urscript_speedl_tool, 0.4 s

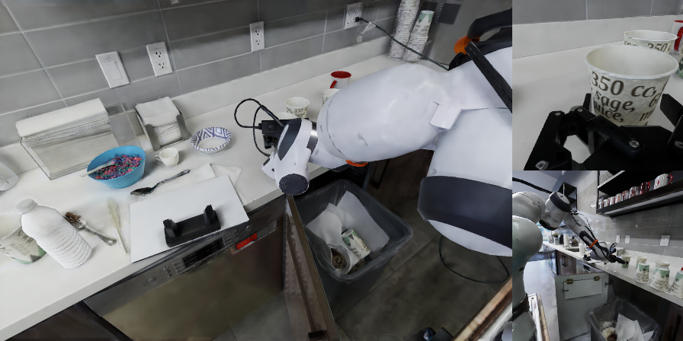R 74 481 747, 3 20 98, 100 -1 -2, 88. Camera 538, -4 66 75, 100 6 0

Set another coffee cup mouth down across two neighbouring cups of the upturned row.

speedl(in_tool([-0.002, -0.001, 0.002, 0.00, 0.00, 0.00]), a=5)
rq_move(37)
